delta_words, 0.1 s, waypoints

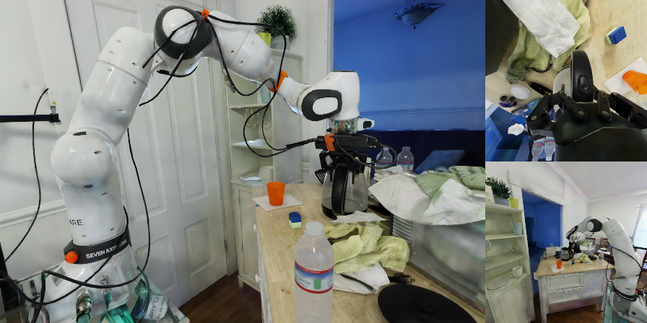R 322 239 758, 11 98 17, -85 0 53, 63. Camera 385, -1 21 98, 100 5 0

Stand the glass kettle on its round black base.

R left 1 up 1 cw 1 close 51
